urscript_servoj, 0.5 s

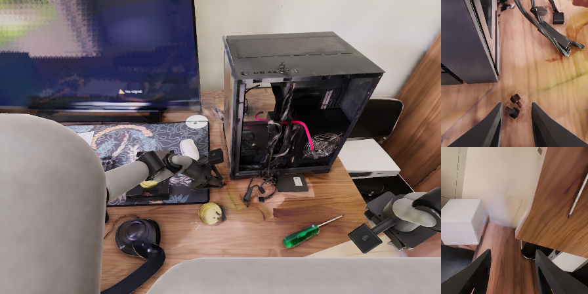R joints -54 97 -92 -135 -39 21 -50, 279 -319 115, 8 -20 -98, 91 41 -1, 42. L joints -25 39 -47 -81 10 -2 -52, 489 64 20, 2 -75 -66, -100 -3 1, 28. Torso joints 697. Base. Camera 64 60 616, 70 0 -71, 0 -100 0
servoj([-0.9392, 1.6843, -1.6083, -2.3611, -0.6776, 0.3751, -0.8792]) # right
rq_move(137) # right
servoj([-0.4431, 0.6823, -0.8174, -1.4165, 0.1750, -0.0412, -0.9144]) # left
rq_move(175) # left
set_torso([0.697])
set_base([0.000, 0.000, 0.0000])

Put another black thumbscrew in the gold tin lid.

servoj([-0.4331, 0.6554, -0.8116, -1.3807, 0.1553, -0.0674, -0.9141]) # left
rq_move(174) # left
set_base([0.000, 0.000, 0.0007])
